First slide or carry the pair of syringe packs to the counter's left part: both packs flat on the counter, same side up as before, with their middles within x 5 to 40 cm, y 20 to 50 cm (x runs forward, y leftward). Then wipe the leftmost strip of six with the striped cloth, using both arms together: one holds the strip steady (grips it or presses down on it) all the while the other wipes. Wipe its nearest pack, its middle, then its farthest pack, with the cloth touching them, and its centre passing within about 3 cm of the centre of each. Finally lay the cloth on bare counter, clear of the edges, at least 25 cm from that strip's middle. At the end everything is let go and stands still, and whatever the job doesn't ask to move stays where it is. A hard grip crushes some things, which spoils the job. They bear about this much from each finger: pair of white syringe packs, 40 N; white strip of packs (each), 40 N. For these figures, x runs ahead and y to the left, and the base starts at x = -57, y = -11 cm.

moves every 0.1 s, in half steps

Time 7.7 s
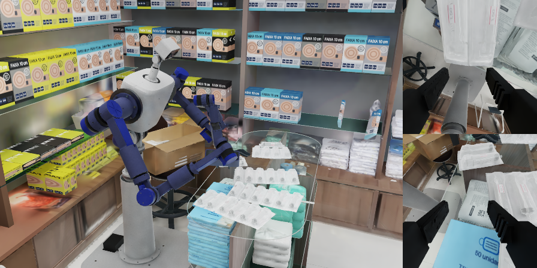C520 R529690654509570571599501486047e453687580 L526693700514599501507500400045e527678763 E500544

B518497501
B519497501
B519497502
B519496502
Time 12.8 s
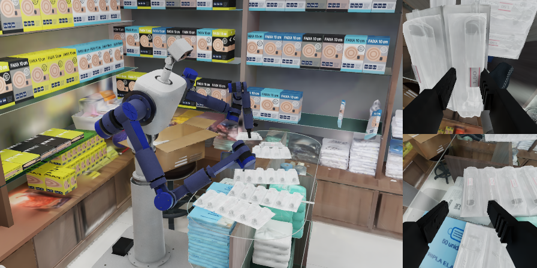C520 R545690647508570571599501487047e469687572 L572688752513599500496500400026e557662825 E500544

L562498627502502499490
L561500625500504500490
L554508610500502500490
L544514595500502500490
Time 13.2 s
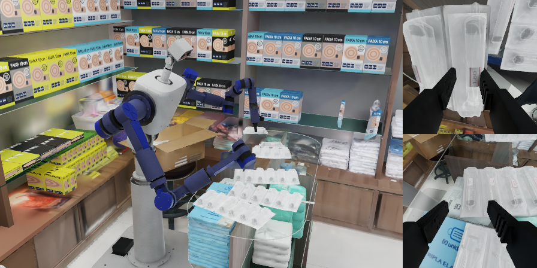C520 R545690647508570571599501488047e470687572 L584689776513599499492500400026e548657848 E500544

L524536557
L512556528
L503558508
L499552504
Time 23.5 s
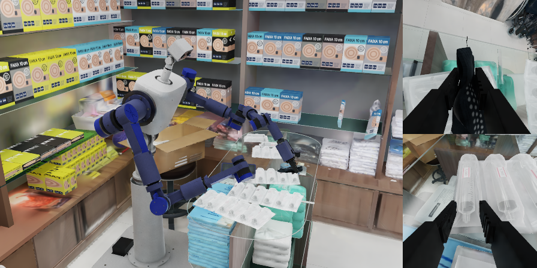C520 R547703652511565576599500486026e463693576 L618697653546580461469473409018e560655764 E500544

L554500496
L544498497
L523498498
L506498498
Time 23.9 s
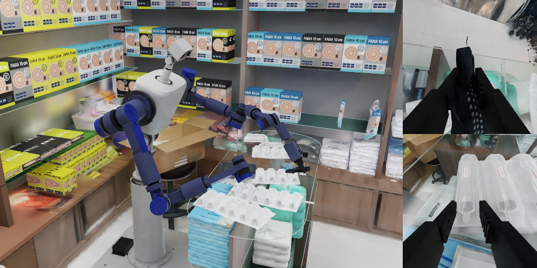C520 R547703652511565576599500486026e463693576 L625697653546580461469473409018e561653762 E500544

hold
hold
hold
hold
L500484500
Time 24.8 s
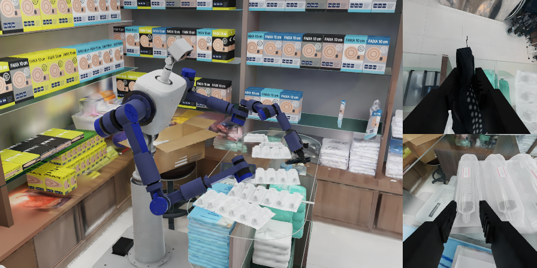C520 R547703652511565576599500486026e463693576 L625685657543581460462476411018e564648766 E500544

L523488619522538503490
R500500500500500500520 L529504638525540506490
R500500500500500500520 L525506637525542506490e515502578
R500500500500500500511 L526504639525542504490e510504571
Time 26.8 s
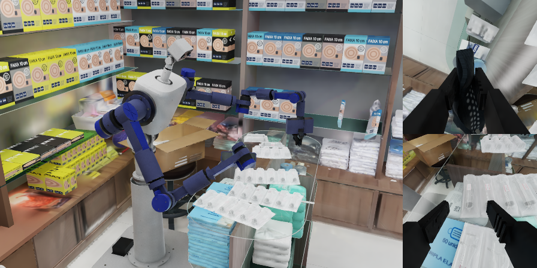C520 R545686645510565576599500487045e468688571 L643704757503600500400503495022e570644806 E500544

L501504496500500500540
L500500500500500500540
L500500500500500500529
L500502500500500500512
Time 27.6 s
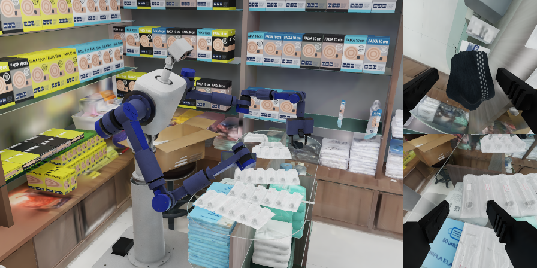C520 R545686645510565576599500487045e468688571 L643704756504600499400504496071e570643805 E500544

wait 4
L500482500
L500466500
L498438511
L495416523
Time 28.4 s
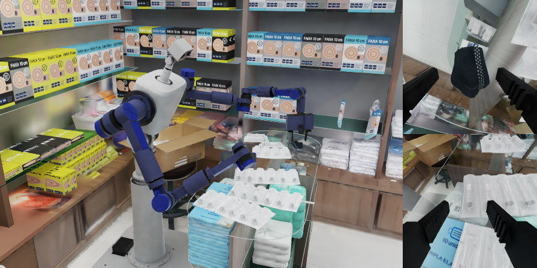C520 R545686645510565576599500487045e468688571 L643695758503600500400503496071e571640806 E500544

L498430524
L497456522
L498480513
L499494504
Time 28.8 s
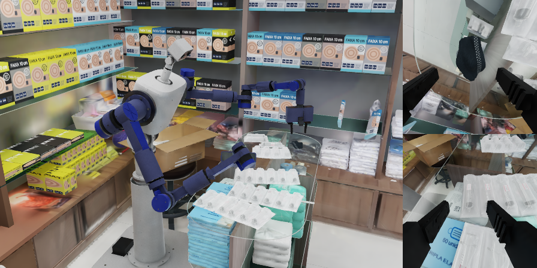C520 R545686645510565576599500487045e468688571 L642687761504600500400504496071e571637809 E500544

hold
hold
hold
hold
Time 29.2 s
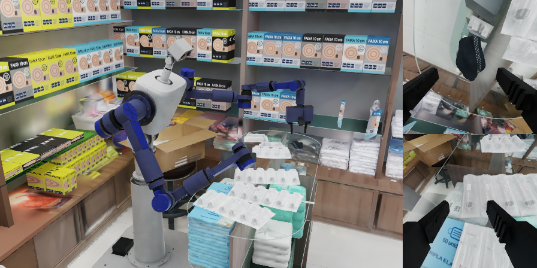C520 R545686645510565576599500487045e468688571 L642687761504600500400504496071e571637809 E500544

hold
hold
hold
hold
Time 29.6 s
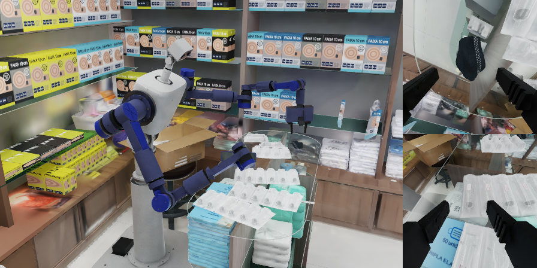C520 R545686645510565576599500487045e468688571 L642687761504600500400504496071e571637809 E500544

hold
hold
hold
hold
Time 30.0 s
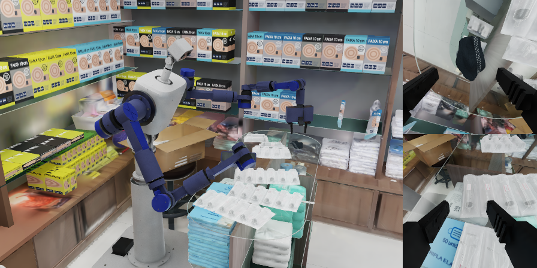C520 R545686645510565576599500487045e468688571 L642687761504600500400504496071e571637809 E500544

done
